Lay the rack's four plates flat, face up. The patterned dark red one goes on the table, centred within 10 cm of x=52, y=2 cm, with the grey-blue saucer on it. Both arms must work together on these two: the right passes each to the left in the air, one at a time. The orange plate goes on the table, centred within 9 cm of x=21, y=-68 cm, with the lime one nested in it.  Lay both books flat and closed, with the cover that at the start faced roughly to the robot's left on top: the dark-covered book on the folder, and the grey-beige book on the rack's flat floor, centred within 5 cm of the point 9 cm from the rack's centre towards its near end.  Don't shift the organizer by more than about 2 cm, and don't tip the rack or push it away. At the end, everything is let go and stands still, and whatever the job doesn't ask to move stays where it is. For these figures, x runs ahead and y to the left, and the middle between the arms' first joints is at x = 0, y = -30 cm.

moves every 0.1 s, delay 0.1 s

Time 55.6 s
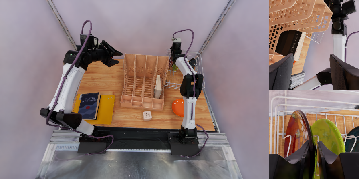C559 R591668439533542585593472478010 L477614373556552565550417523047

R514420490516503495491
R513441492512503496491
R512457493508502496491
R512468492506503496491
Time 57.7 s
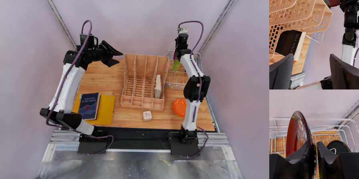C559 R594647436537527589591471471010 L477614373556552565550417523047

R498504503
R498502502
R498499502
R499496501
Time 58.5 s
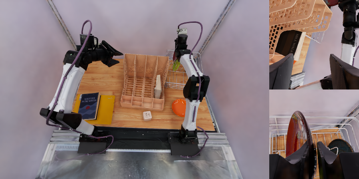C559 R594649437536529589592472472010 L477614373556552565550417523047

hold
R500498500
R495486499505500504491
R491474499509501509491
R481459499516501518491
R474444499522502525491
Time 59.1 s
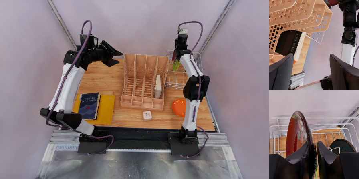C559 R593648437536528589593478470010 L477614373556552565550417523047

R463434496525501532491
R454426492527500536491
R446420482526498539491
R444417473525497541491
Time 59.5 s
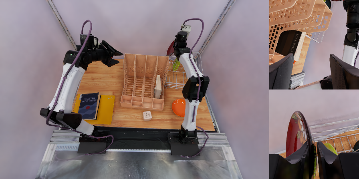C559 R583639439531521593593511466010 L477614373556552565550417523047

R440423459520497541491
R438434449514496542491
R437457439506495538491
R437479434499494535491
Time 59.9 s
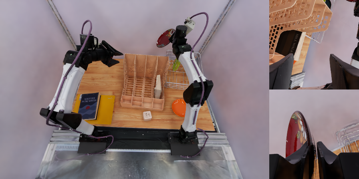C559 R565617428521513597583550476010 L477614373556552565550417523047

R441499432494495530491
R445509432492495527491
R449514431492496524491
R453513429494497523491
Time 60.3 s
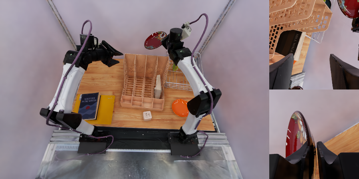C559 R545617408507522597570569479010 L477614373556552565550417523047

R456512429496498523491
R458511429498499524491
R463510434499499524491
R468510439500500525491
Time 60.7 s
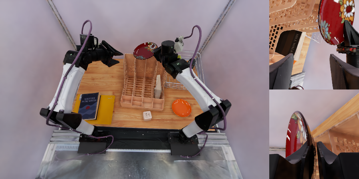C559 R529622386495528596557580480010 L477614373556552565550417523047

R478506454501501522491
R485503465502503519491
R495499482502504513491
R501498492502505509491
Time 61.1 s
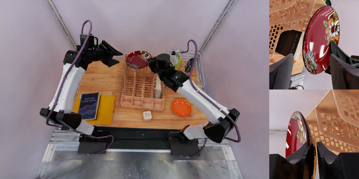C559 R521624373487528595543588480010 L477614373556552565550417523047

R504498498502505505491
R505500498502504503491
R504501498502503502491
R504502497501503502491
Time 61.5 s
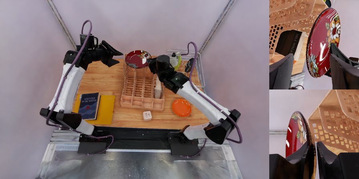C559 R521623373488526596540590480010 L477614373556552565550417523047

R503501497501502502491
R502498498
R501497499
hold
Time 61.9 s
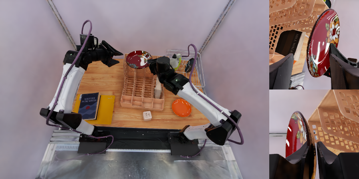C559 R522623372490525596538590480010 L477614373556552565550417523047

hold
R499503500
R499503500
R499503500
R499502500
R499502500
R499502500
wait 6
L504503495497502498500
L509505490494504496500
L518509481489509493500
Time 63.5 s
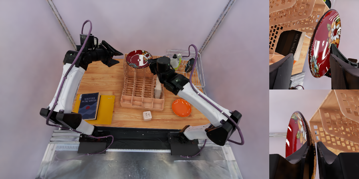C559 R522623372490525596538591481010 L477614373556551565550416523047

L527514472484513490500
L536520472483514490500
L540525476483513491500
L535525485487509493500
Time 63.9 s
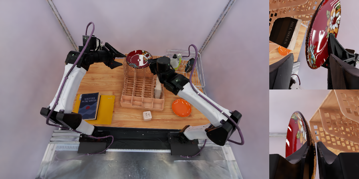C559 R522623372490525596538591481010 L485616367565553554546416528047

L529520494491506495500
L522517502495503497500
L518513506497503497500
L514514507497502498500
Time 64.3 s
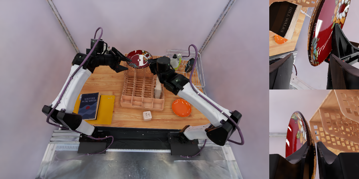C559 R522623372490525596538591481010 L491618364570553548544415530047

L509516508497501499500
L508516507496501500500
L507516506496502501500
L507515505497502501500
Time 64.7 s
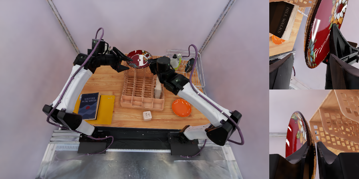C559 R522623372490525596538591481010 L492619365570552549543415530047

L507515505497502501500
L506512503497502500460
L504508502498501500460
L502504500499501500465
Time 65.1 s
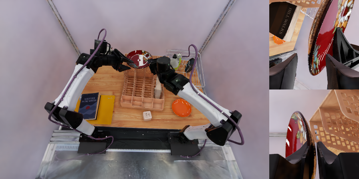C559 R522623372490525596538590481010 L494622366570554547544416532007

L501501499500501500493
L500501499500501500494
L500501499500501500494
L500501499500501500494
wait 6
R499499500500500500534
R499499500500500500534
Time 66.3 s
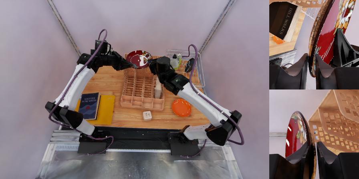C559 R522624372490525596538590480012 L494622366570554546544416532007

R499499500500500500530
R501502500 L500495500
R502504500 L500491500
R501504500 L500491500
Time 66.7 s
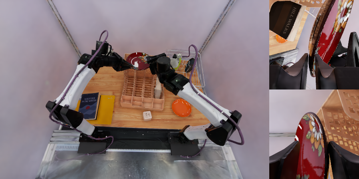C559 R522622372489524597536591482043 L494625366570556545545417533006

R501504500 L500491500
R501504500 L500491500
R501503500 L500492500
R510499495 L500492500
R519493490 L500492500
R533485484 L500492500
R546475477501501498500 L500494500
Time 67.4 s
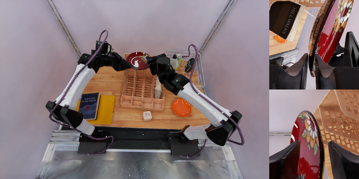C559 R523623371489526596538590480043 L494624366570555545545417533006

R559481495499502488500 L496498505504495501495
R563494515495503478500 L491502510506490504494
R563514535489502469500 L480503521510480506494
R559532543484501464500 L470505529514471508494
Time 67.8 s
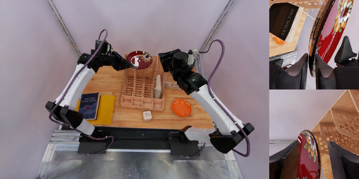C559 R544614374499525597545587478043 L493624368567555550545417532006

R558544540481499464500 L461503537516464503495
R560544535481498466500 L454498544517460497494
R563540529483498469500 L448496549515460487495
R565537527484497472500 L443494553514462478494
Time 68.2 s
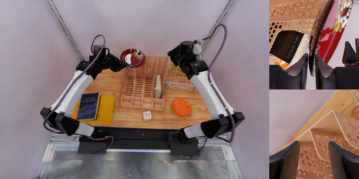C559 R563626387513541590567563462043 L483627374549551571538414535006

R564538527487497473500 L434500554512467471495
R563540528489496474500 L430505551511472466495
R561542529491495473500 L432513541510482469495
R560540532494494473500 L437517531509490472495
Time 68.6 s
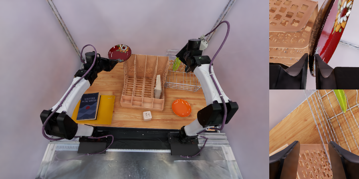C559 R584638395524550584579540454043 L461636388535539585505408540006

R560544533496493472500 L445524522507499480495
R561548533497493471500 L451535518504504486495
R562549532497493470500 L455550514500507494495
R563546531498493469500 L457560509497509500495
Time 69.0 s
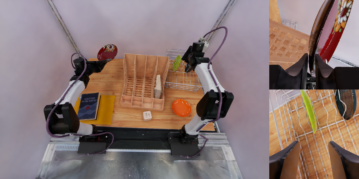C559 R602653404532549581588516456043 L442646395538532587488408539006

R559541528499494469500 L460565505496510506495
R556539524500494471500 L462569503496512511495
R545530520501495476500 L465574501495513516495
R537522516502496480500 L467575501495515519495
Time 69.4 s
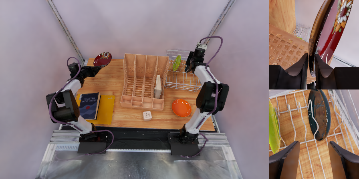C559 R618668411539544581591491460043 L429667397542540581496412546006

R523510511503497487500 L470575499495517522495
R514502506503498491500 L472577496494519524495
R508499502502499495500 L480577492493518521495
R505501500502499497500 L486577488492516518495
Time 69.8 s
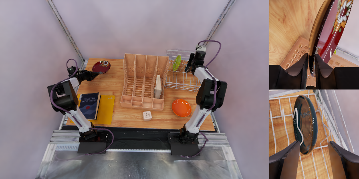C559 R624669413542539582591483462043 L419687400543553573521415549006

R504503499 L494565486493512512495
R504503499 L498553488495508507495
R503504498 L498537491497504504495
R502503498 L498528494498501502495
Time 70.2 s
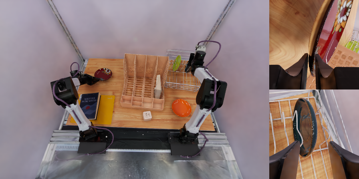C559 R624670414542537583591482463043 L418703397545560566533420550006

R501502499 L498524495
L498525494
L499523492497500500495
L500522490496500500495
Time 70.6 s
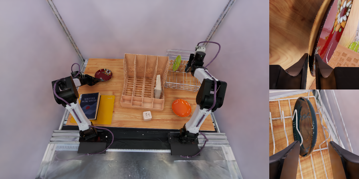C559 R624670414542537583591482463043 L418705399545559567535419547006

L500519489496499499495
L500517490496499499495
L500517489496499499495
L501517488495499499495
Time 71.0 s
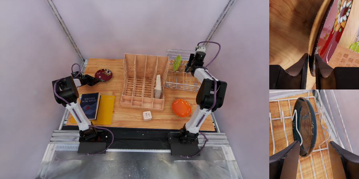C559 R624670414542537583591482463043 L418706399544559568536419547006

L501517489495499499495
L500512493496499499495
L499506496
L499506496
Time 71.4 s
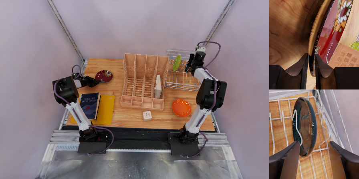C559 R624670414542537583591482463043 L418708397545559567535420548006

L499506496
L499506496
L500506496
L500505497
L500505497
L500505497
L500505497
L500505497
L500505497
L500505497
L500504497
L501504497
L501504497
L501504497
L501503497
R504506504496501502500 L502501499498500500522
R507513509492502504500 L502498501498500500522
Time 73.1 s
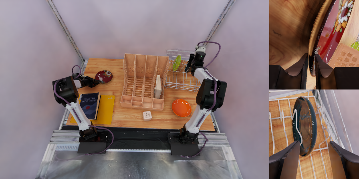C559 R624671413542538583591482463043 L418709396544561566534421550007

R512524517487503506500 L498491498500500500520
R516532523484504508500 L494483495
R515537520486503507500 L489478488
R512537515489502505500 L485472481502501502500
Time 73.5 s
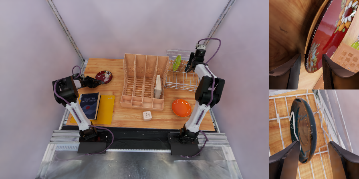C559 R629677421542548577591482462043 L417710394546562564532422553026

R507529507493501504500 L486450483504501502500
R504516508497500502500 L490429489506502503500
R503505510501500501492 L510409497511506503505
R504500512502500501492 L526398503515509504505
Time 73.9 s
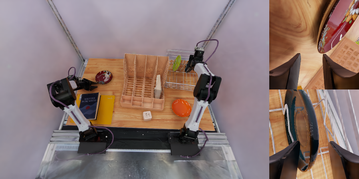C559 R630686421541556572591481463041 L414703385545567560530426560028

R504499511502500500494 L541397506517511504508
R503499509 L553402504517513503505
R502499506 L559407501516513501506
R501497505 L559408499515511500500
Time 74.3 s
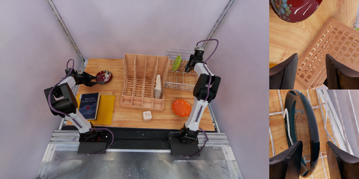C559 R631686422541555572591481463035 L426682383549564559538423552036

R501497505 L557407499515510499506
R501497505 L557404498515509499500
R501498505502500500465 L557403497515509499507
R501499503501500501465 L556404496515508499500
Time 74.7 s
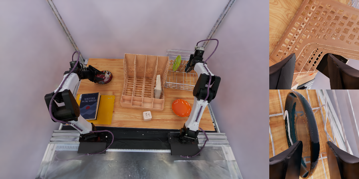C559 R631685423541555573591481463024 L443663381554562557543422544043

R500500501501500501477 L556404494515508498500
R501502500500501500489 L556405493514507498500
R501502500500501500489 L557405491514507497500
R501502500500501500489 L558405489515507497500
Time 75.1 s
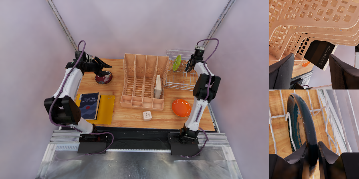C559 R631685424541554573591482463012 L459644380558560555548420537046

R501502500 L555411486514507496500
R501502500 L552418485513506495500
R501502500 L542433487511505495500
R501502500 L534446490510504495500
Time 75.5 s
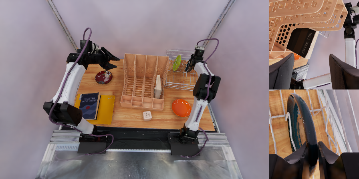C559 R631685424541554573591482463012 L475625376562555555550418526046

R501502500 L521461494508502495500
L513467497508501495500
R501496500500501498490 L508468498509501495500
R502490500499501496490 L508467499510502494500
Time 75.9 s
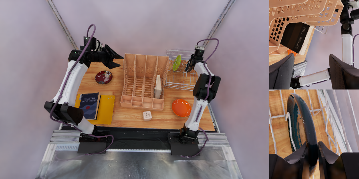C559 R631685424541554573591482463012 L478623374562557554551419529046

R503481499500501496490 L509466500511503494500
R506472498501501495490 L509465500512503494500
R508463496503501496490 L509467500511503494500
R508455496504501496490 L508475500509503495500
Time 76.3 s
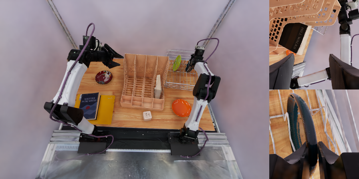C559 R631685423542555572591481462012 L478620375563555556549417526046

R508444497506500495490 L506481499507503496500
R510433496508501495490 L503487499505502498500
R512419496510501494490 L502491498504501499500
R515406495512501494490 L500494498
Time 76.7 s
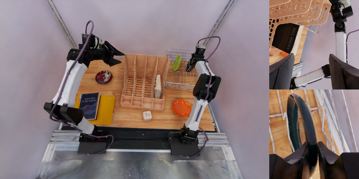C559 R632682423541557571591481462012 L480616375565550557547414521046

R515405495513501494490 L500497497
R514409493513501493490 L499499497
R510423492511501494490 L498500498
R507435491510501494490 L499501499
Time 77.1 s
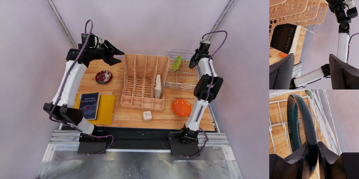C559 R634670424542554573590483461012 L480614375566548558547414519046

R506442492509500494490 L499503500
R505445493509500494490 L499504501
R505446493509500494490 L499504501
R505446493509500494490 L499504501
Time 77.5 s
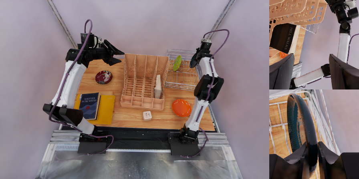C559 R635669423542553573590483460012 L480614374566548558546414519046

R504447494509500494490 L499504500
R501455496508500495490 L499504500
R499469499506500497490 L499504501
R497486502503499498490 L499504501
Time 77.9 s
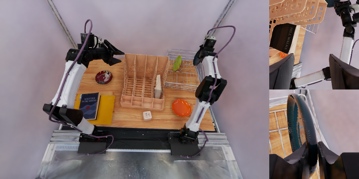C559 R637656421546546576589481458012 L480614374566548558546414519046

R498500504 L499504501
R499506504 L500504500
R499506504 L499504501
R499506504 L499504500
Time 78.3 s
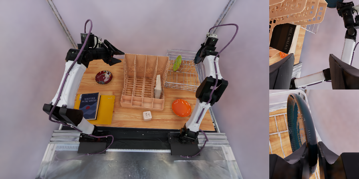C559 R637654421546545576589480458012 L480614374566548558547414519046

R499506504 L500503500
R499506503 L500503500
R499506503
R499506503
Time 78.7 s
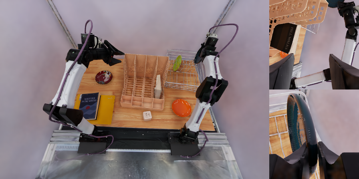C559 R637654421546544577589480458012 L480615374566549557547414520046

R499507503
R499507502
R498507501
R498504501
R498502500
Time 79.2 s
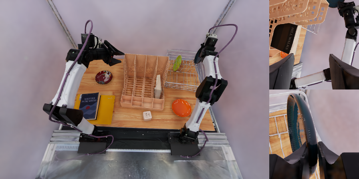C559 R637655421546545577589480458012 L480615374565549558547414520046

R498502500
R498502500
R498502500
R491490499503500505490
R484479498507500509490
R468462498512499517490
R453445498518498524490
R440429494521497529490
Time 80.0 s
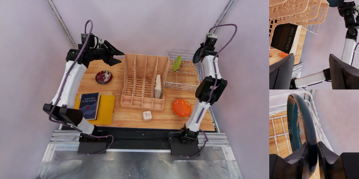C559 R633655423542546578590492457012 L480615374565549558547414520046

R432417489523497532490
R429412483522496534490
R428415478519495535490
R427428472514493535490
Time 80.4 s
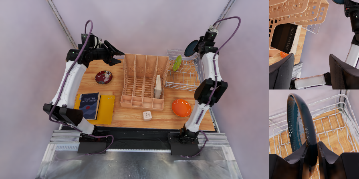C559 R613637423527539588589525462012 L480615374565549558547414520046

R426440468510492535490
R424453463505490534490
R422459460502488533490
R421468456498487531490
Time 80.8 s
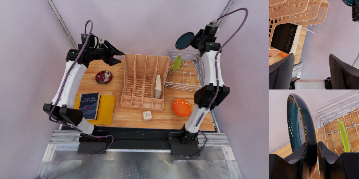C559 R593622417508536593580553472012 L480615374565549558547414520046

R422478453495486529490
R422489451492485527490
R423497450491485525490
R424501450491485523490
